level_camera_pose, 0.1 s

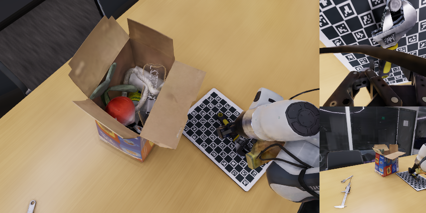R 219 776 397, -17 90 40, -92 0 -39, 55. Camera 815, 0 86 52, 100 0 0
R555694349483590540408500461055

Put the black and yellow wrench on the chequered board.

R558678344483590540408500461086
